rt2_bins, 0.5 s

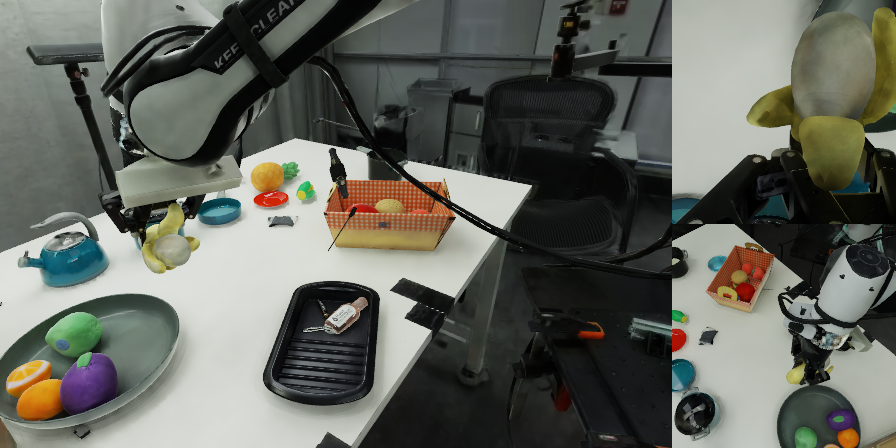R 802 -62 175, 29 -14 -95, 70 70 11, 41. Camera 461 407 472, 13 -87 -48, -99 -13 -3

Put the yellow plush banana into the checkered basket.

0 56 54 129 123 138 72 253
